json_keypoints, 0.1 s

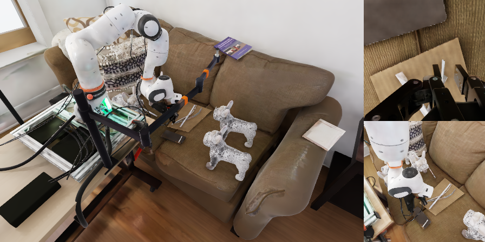R 327 -265 65, 2 -12 -99, 24 96 -12, 25. Camera -531 -898 1138, 59 38 -71, 55 -84 0
{"arm": {"points": [325.2, -250.2, 184.5, 322.0, -286.6, 68.0, 332.6, -243.5, 62.8]}}

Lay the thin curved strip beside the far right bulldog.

{"arm": {"points": [324.7, -251.3, 185.3, 321.9, -287.4, 68.8, 331.9, -244.9, 63.6]}}
